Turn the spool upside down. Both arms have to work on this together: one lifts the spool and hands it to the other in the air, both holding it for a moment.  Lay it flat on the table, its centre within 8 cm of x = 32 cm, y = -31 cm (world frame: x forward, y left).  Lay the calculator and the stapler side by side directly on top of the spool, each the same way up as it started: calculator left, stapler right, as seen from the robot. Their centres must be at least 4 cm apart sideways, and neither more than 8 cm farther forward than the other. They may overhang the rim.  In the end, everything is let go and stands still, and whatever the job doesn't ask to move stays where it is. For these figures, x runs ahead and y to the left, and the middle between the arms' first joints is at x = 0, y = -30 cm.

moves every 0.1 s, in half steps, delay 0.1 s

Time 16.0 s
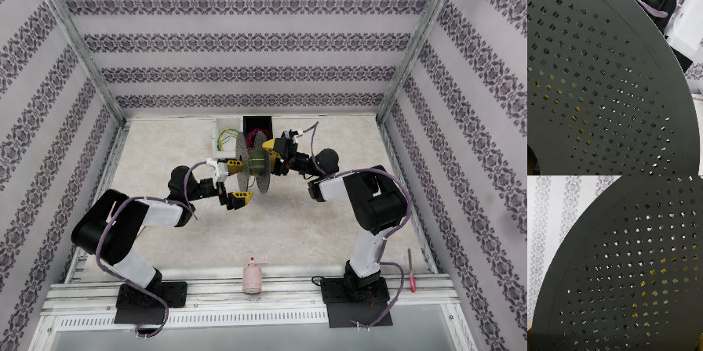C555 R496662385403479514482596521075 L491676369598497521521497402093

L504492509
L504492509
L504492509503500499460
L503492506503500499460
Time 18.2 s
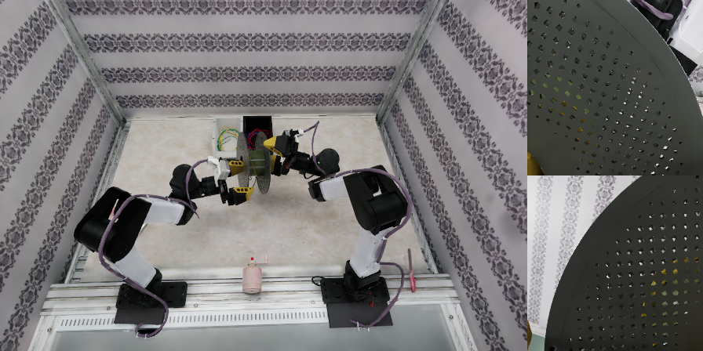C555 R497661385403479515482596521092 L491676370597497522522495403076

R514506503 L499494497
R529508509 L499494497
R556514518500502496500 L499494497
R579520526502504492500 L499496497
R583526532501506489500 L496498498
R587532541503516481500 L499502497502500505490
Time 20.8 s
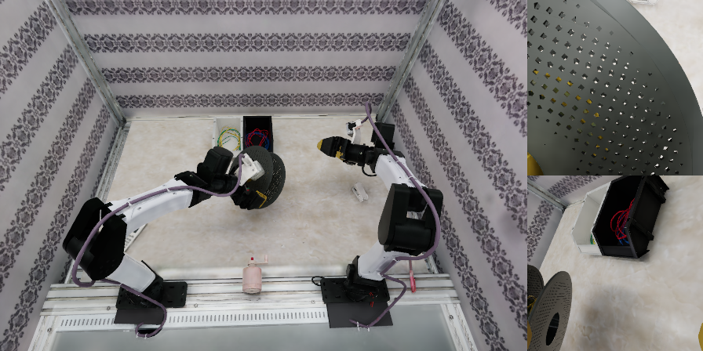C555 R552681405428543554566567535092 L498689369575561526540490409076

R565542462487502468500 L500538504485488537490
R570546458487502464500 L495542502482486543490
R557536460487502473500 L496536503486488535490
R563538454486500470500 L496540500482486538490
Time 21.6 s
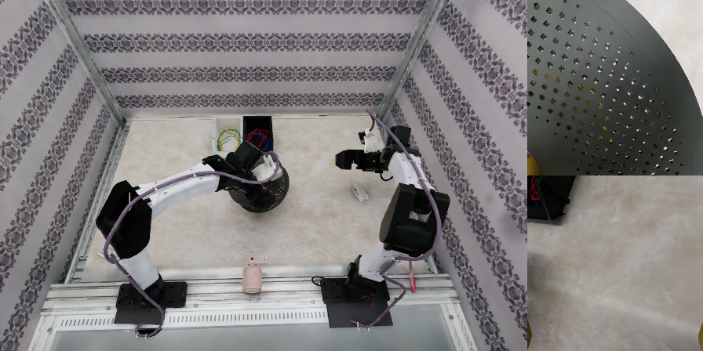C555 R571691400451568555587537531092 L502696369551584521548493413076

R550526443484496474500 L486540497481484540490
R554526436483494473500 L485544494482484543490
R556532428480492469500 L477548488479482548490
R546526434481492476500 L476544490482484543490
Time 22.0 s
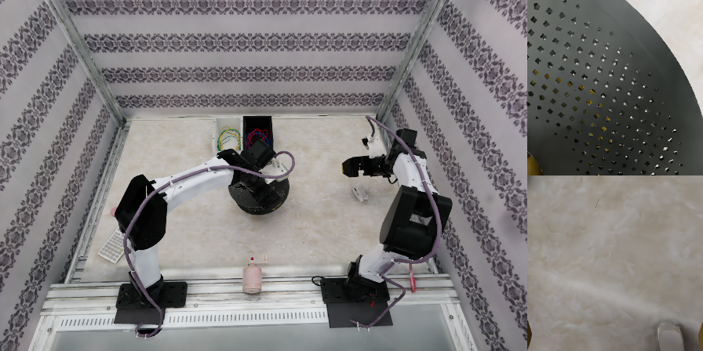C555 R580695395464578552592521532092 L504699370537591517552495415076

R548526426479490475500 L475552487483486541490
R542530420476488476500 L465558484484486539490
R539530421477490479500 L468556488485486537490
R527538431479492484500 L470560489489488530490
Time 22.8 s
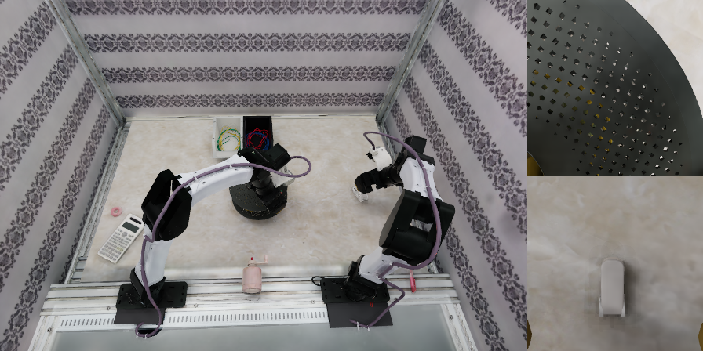C555 R593700385484589543592497540092 L505707369521597511558497418076

R498540465486500506500 L472558490494494520490
R495542470486502509500 L475554491495494518490
R492542476488502510500 L475552491496494516490
R490546477487502511500 L475552491496494516490
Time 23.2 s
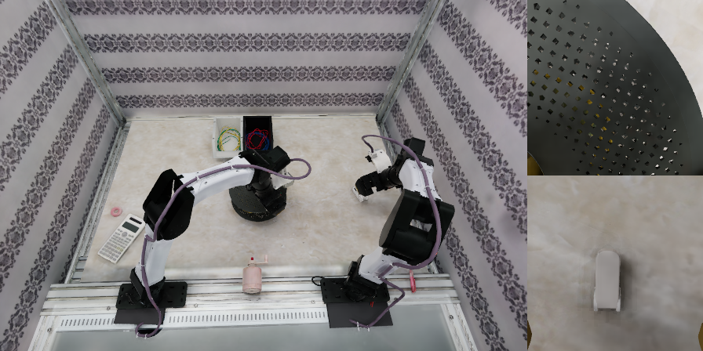C555 R594702385487590542591494541092 L505710369520597511558497418076

R488550476486502513500 L473554490495494518490
R486548475486502513500 L475548491496494516490
R486546470484502514500 L473546490496494516490
R486540470484502514500 L473544490495494518490
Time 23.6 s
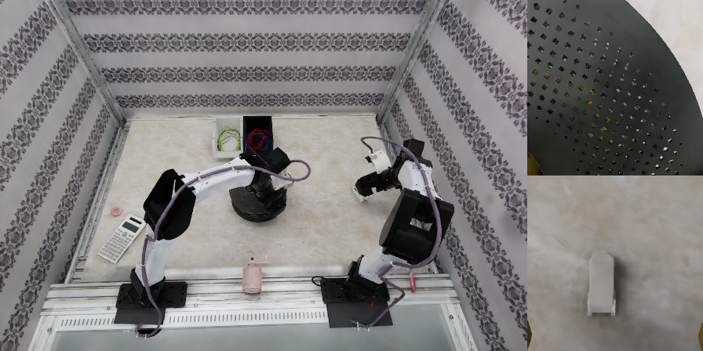C555 R595704385488590543591492540092 L505711369520597511558497418076

R486538470484502514500 L473540490495494518490
R486538470485502515500 L473538490495494518490
R485536469485502515500 L473538490496494516490
R485532472486502513500 L475532491494494515490
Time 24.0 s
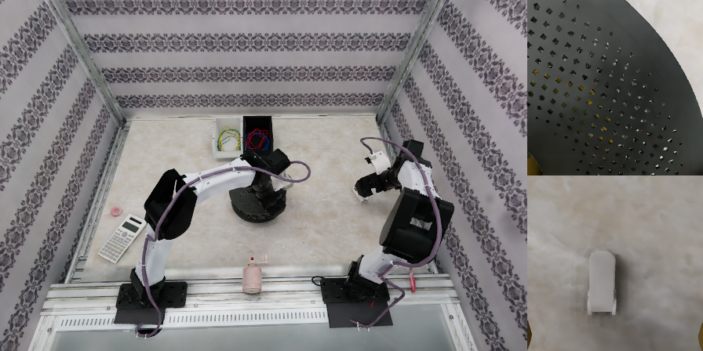C555 R595705385488590541591494540092 L504713369518598511558498419076

R486520479491502513500 L480524492496496512490
R490508485494502511500 L485512494496498507490
R490504488495502509500 L489508492495498504490
R494502490497502505500 L490506493495500504490
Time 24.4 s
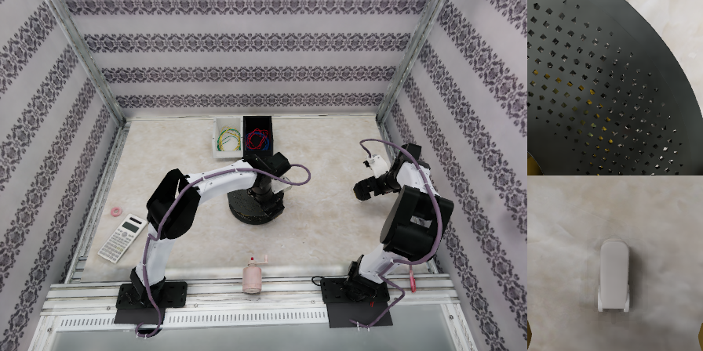C555 R593708383485591538591498541092 L503716369514598511560501420076

R497502494 L492506494
R497502496 L492504494
L492504494
L492506494
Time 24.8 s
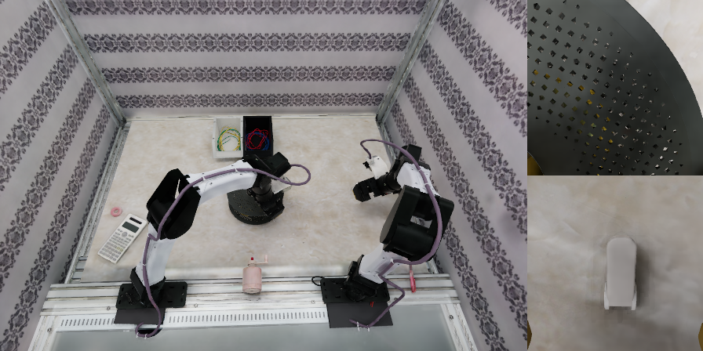C555 R593709382483591537591500540092 L503716369514598511560501420076

L494504494
L494504494
L495504493
L495504493
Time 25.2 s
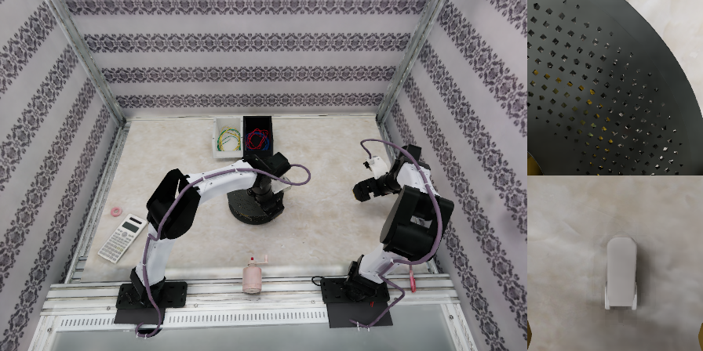C555 R593709382483591537592500540092 L503716369514598511560501420076

L495504493
L494504494
L494504494
L495504493
L497504494
L496504495
L496504495497500501518
L496504495497500501518
L496504495497500501516
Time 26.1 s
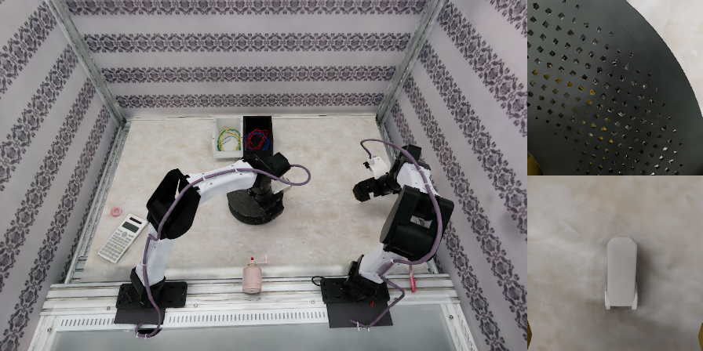C555 R593709382483591537592501540092 L501716368512599510559501420084

L511496506
L514494507504500493500
L514494507504500493500
R502508501 L513480509504500493500
R503516504 L513464509504500493500
R504534509500500500475 L514436507504500493500
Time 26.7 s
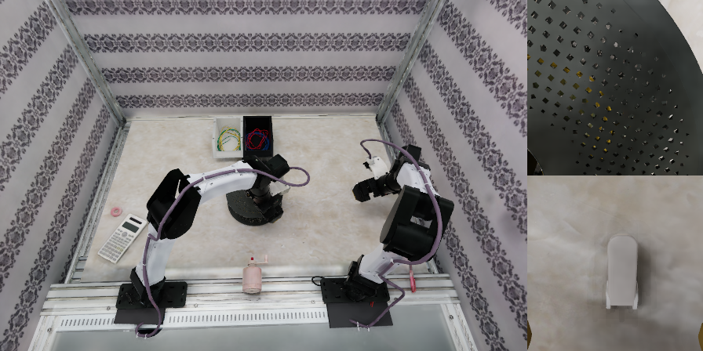C555 R592710381483591537592501540092 L500717367510599509559501419092

R506546519501500498475 L514406507504500493500
R507550526503500499486 L515396510506500494500
R506556532 L500390504506498494500
R505556539506500497500 L480392496503496495500
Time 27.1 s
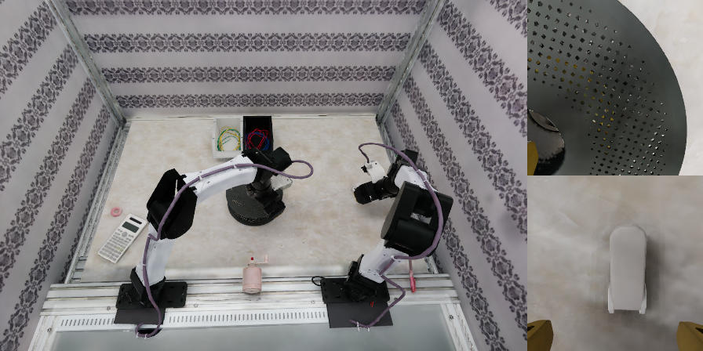C555 R592715381482592535592503539067 L501708368511599509559501419092

R503544538506500497500 L476408494503496495500
R500536534506500497500 L454416494506494492500
R503528533507500495500 L438420494511490488500
R502528530505500496500 L422428493511488488500
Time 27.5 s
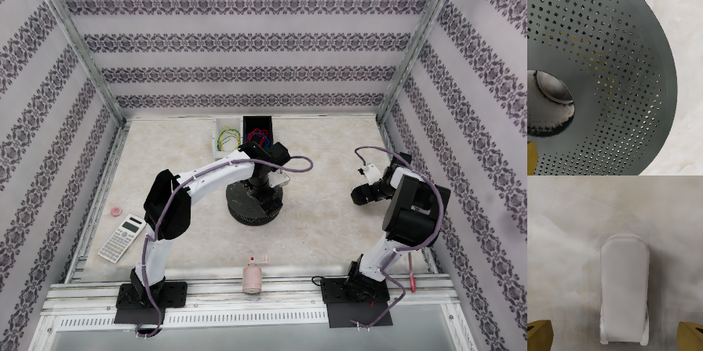C555 R592722384482592535592503539067 L496702365508600506560500420092

R503526524 L418442493511488488500
R503522520 L421456495511488488500
R504516518 L422466493513490489500
R505514516 L451464503515494485500
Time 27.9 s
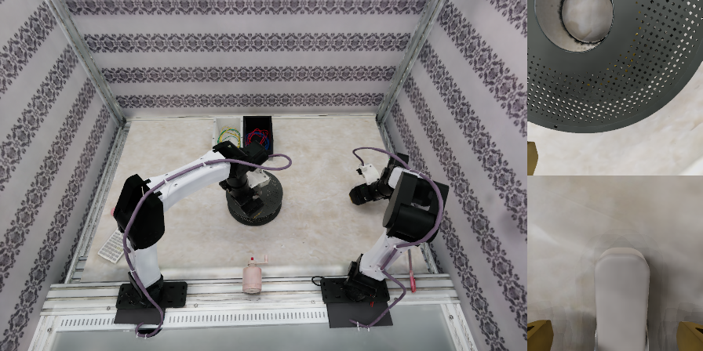C555 R591724385482592536592503539067 L481699360506600505566500425092

R504516514 L453462507517496484500
R505516512 L451464508518496483500
R503514511 L433468503517494484500
R503514511 L451464508517496484500
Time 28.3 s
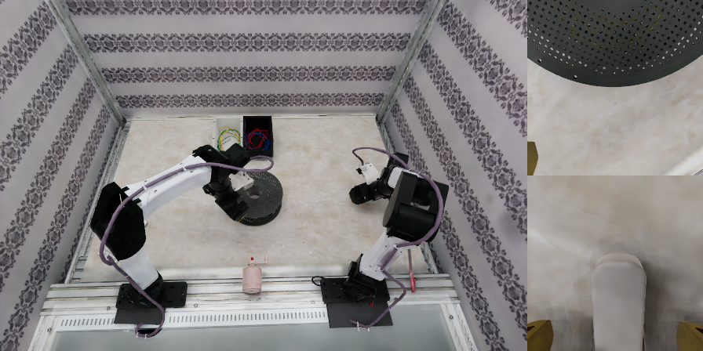C555 R591724386482591537592502539067 L469698357506600505570500429092

R503514511 L452464509519496485500
R504512509 L448470504518496487500
R503506506 L431474498515494488500
R504500505 L448472504517496489500
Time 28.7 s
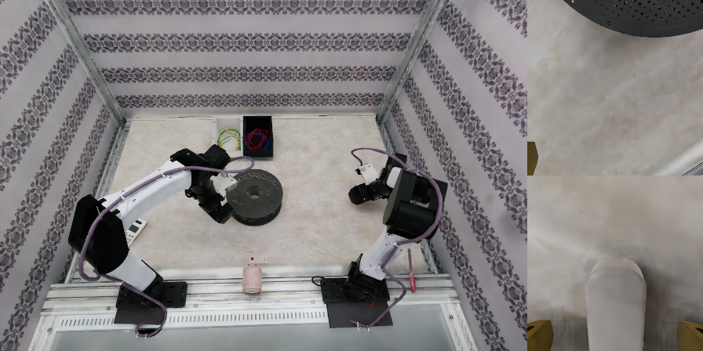C555 R592726387483592536592502539067 L458697355507600506574499433092

L450470505517498489500
L444474500516498491500
L426478495516496491500
L443476497515498492500
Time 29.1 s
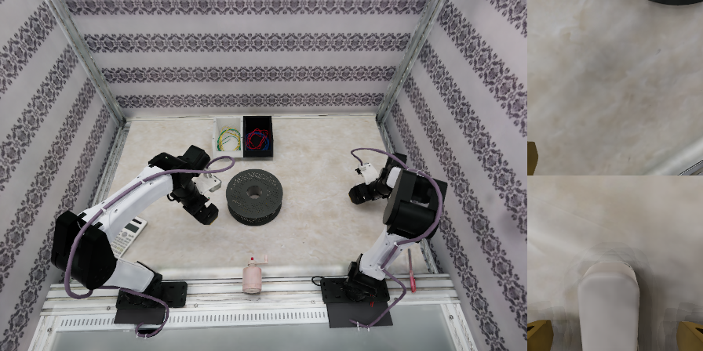C555 R592726387484592537592501539067 L447697353508599509578499437092

L444476495514500491500
L438480492513502493500
L421484483510498494500
L440482484511502497500
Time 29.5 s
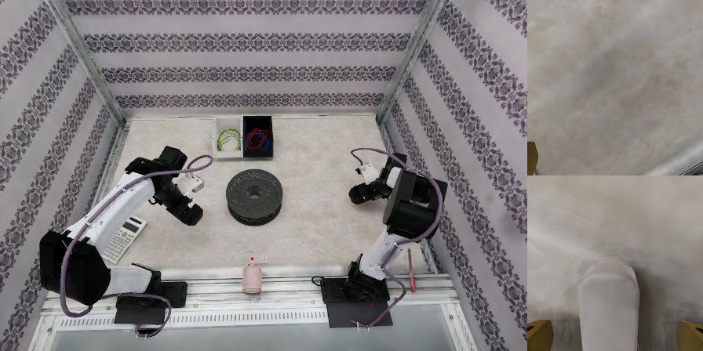C555 R592726387484592537592501539067 L436696352509599512581499441092

L443482484511504497500
L437484483509504496500
L420486480509498496500
L441484483510502498500
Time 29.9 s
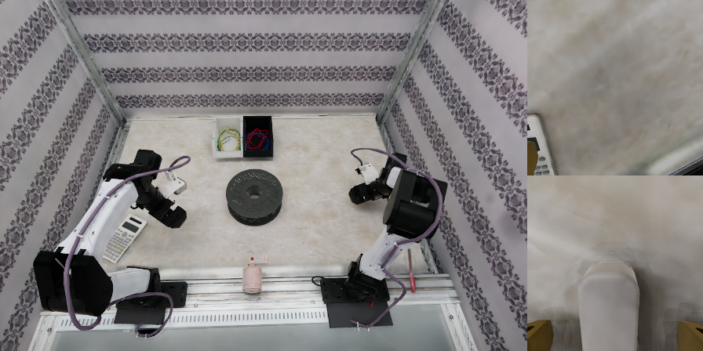C555 R592726387484592537592501539067 L424696349510599513584499446092

L446490483510506498500
L440494480510506498500
L423496480510500498500
L445492484512506499500
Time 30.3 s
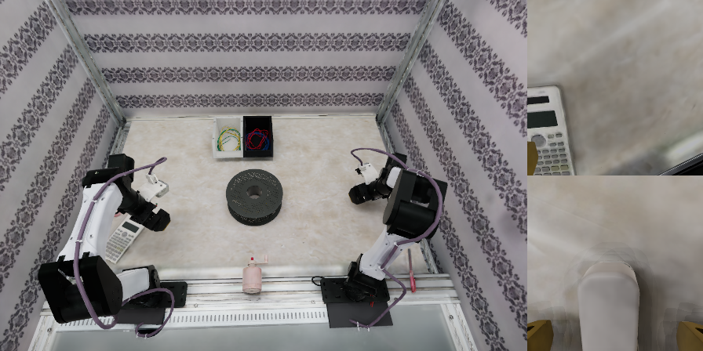C555 R592726387484592537592501539067 L412696346510599513587498451092

L447494485512508499500
L442498485512508499500
L424502480510502498500
L446502487509506500500
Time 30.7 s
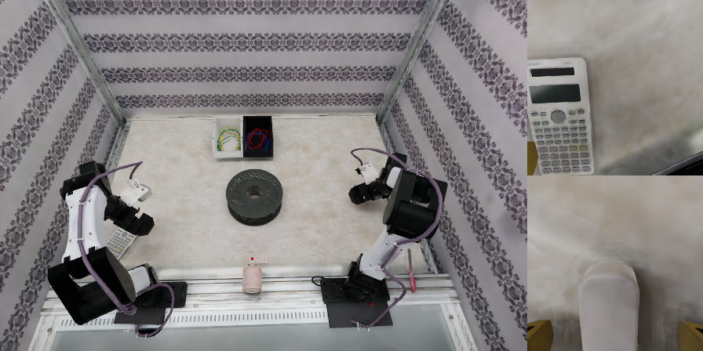C555 R592726387484592537592501539067 L401697343510598515589498455092

L447506490509508500500
L438504492511506501500
L425508492511502501500
L437502499512504504500
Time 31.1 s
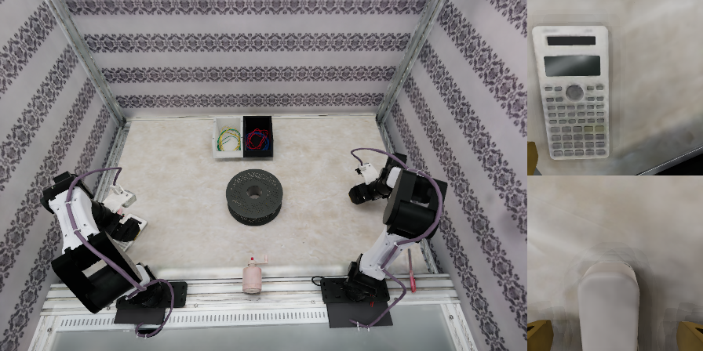C555 R592726387484592537592501539067 L391700338512598514591494458092

L448504513516508508500
L453506520519508512500
L453512520517504511500
L457514518515502510500
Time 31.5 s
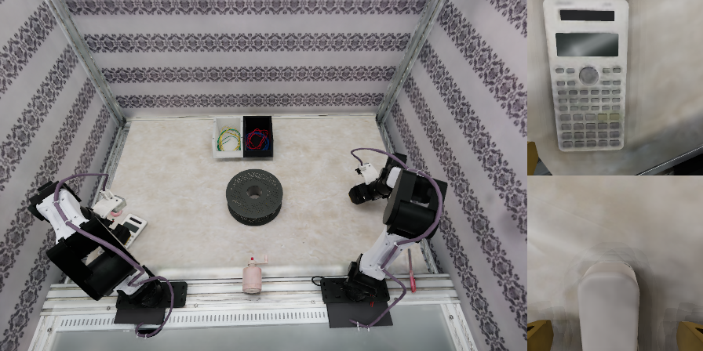C555 R592726387484592537592501539067 L385703336514598514591493459092

L462514516513502509500
L471504516513504509500
L479504518513504509500
L483504518513504509500
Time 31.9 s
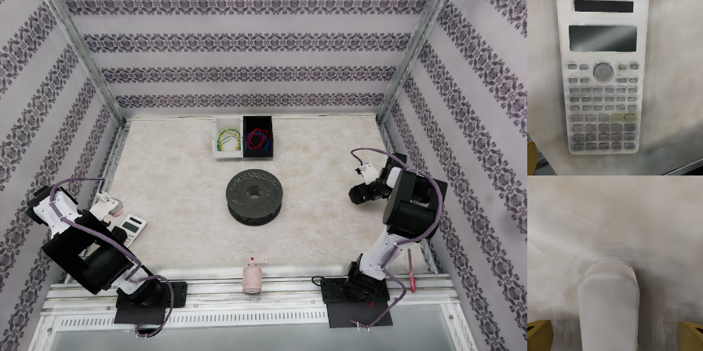C555 R592726387484592537592501539067 L382706336513598515591494459092

L485508519511502508500
L485510519511502508500
L484510521511502508500
L485504519511502508500
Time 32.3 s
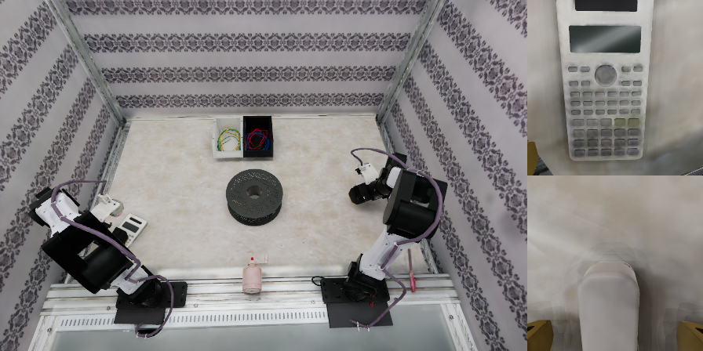C555 R592726387484592537592501539067 L381709337513598515591494459092

L485498519511502508500
L485492519511502508500
L489492517510502507500
L489492517511502506500
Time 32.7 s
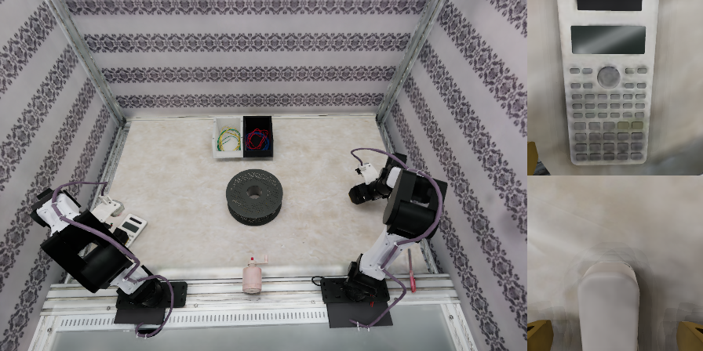C555 R592726387484592537592501539067 L381710337512598516591496459092

L491492513509502505500
L493494510507502504500
L496494507504502505500
L495494504
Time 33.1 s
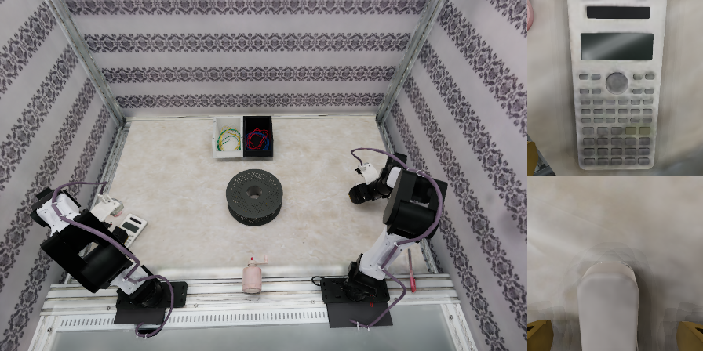C555 R592726387484592537592501539067 L380710339511598518591498458092

L499494502
L498494499
L500496500
hold
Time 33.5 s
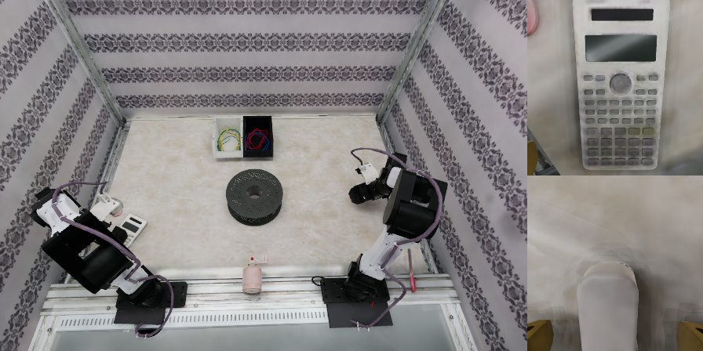C555 R592726387484592537592501539067 L380709339510598519591499458092

hold
hold
R500500500500500500460
R500500500500500500460
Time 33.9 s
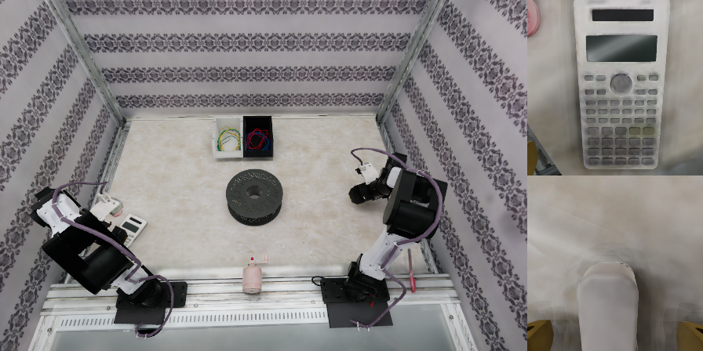C555 R592726387484592537592501539058 L380709339510598520591499458092

R500500500500500500468
R500500500500500500488
R500500500500500500488
R500500500500500500489
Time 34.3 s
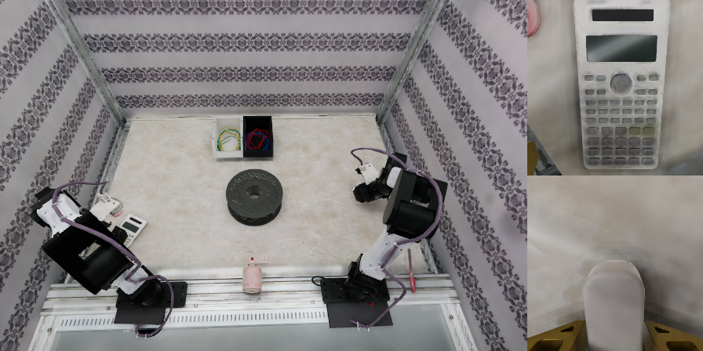C555 R592726387484592537592501539029 L380709339510598520591500458092

hold
R496486500 L500510500
R494472499 L502520501
R476450499503502499490 L504538502
R458428498503506499490 L504554505
R455422499505508498490 L503552508
R448420500506512497490 L500552513
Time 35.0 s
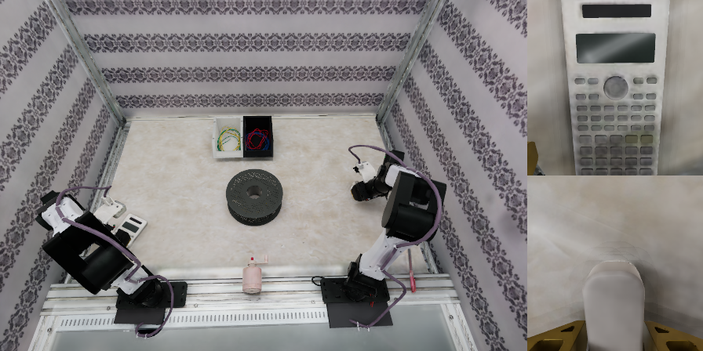C555 R588722386482592535592503540029 L381714338510598519590499457092

R446428496504516497490 L496550516
R437432491502518496490 L499554515
R434428492504520497490 L500548513
R438426494504522497490 L498542512
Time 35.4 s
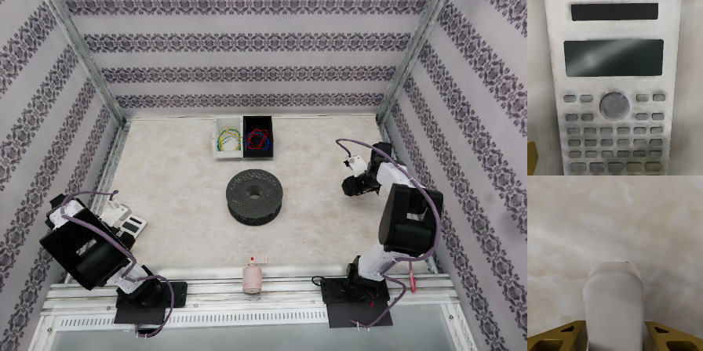C555 R577713386483592535592502538029 L382721340510598520590500457092

R439426495505524498490 L496536512
R438430494506524497490 L497530510
R435434491506524497490 L500526504
R437436491506526497490 L501522503
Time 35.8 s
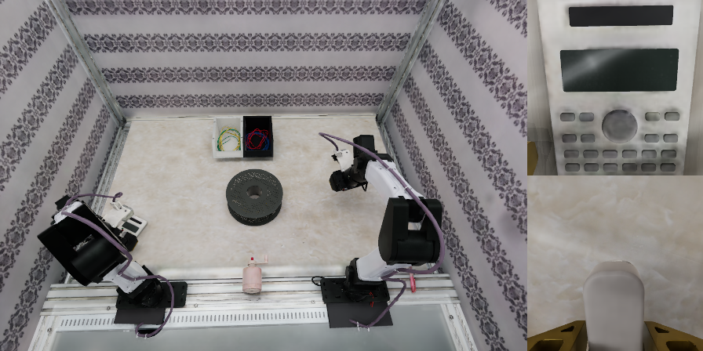C555 R562704384485592535594502533029 L381725342509597521590501457092

R436448493506526497490 L502518501
R435458495506528497490 L503516499
R433466494508528497490 L504516497
R432470496508528497490 L504514497
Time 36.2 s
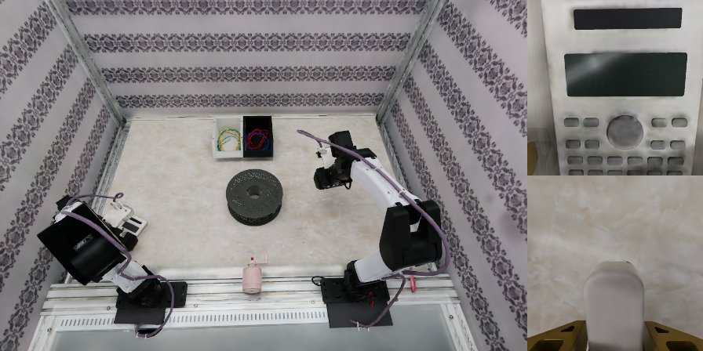C555 R550700383488593535596502529029 L381725342508597521590502457092

R432476500510528498490 L506514497
R429482501508528497490 L504512497
R428490503508528497490 L502508496
R428492503508528497490 L498504499
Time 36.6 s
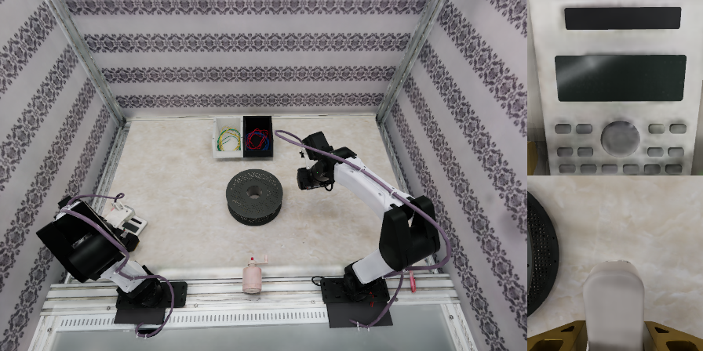C555 R536698381490593536597501524029 L382727342510598520591500458092

R429490506508528497490
R429488506508528497490
R426488506510528498490
R430490504510528498490
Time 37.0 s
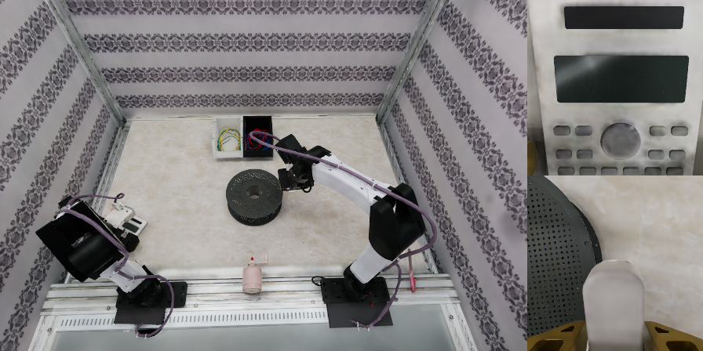C555 R522698379493593536598501517029 L382727342510598520591499458093

R442506503509526496490
R457516504509524496490
R477518506509520496490
R493520510511516497490
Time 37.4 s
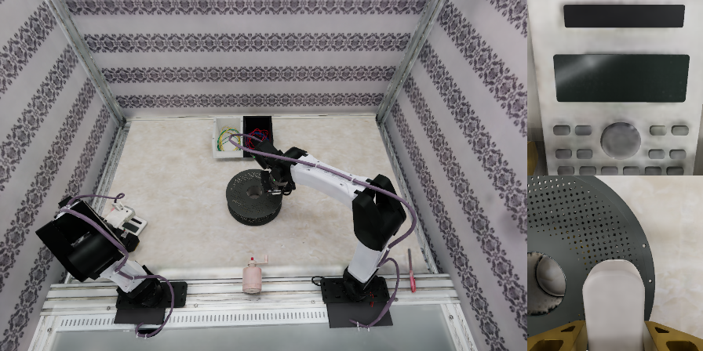C555 R510701378496593536599500511029 L382727342510598520591499458093

R499516515512514499490
R502518517513510500490
R501526514512508499490
R505528512511506497490
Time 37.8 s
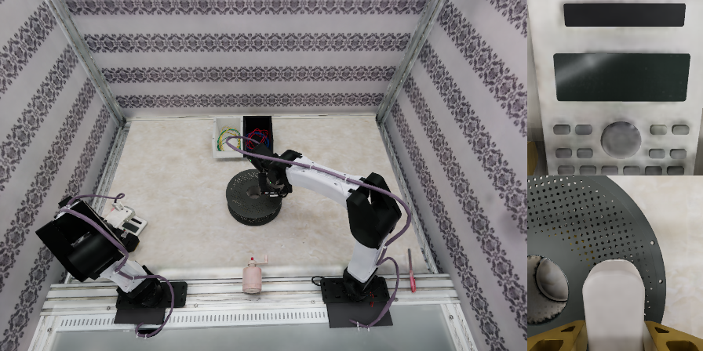C555 R509704378497593536600500507029 L381727342509598519591499458093

R502522513511506497490
R501518514513506498490
R502518513512506499490
R503522511510506498490
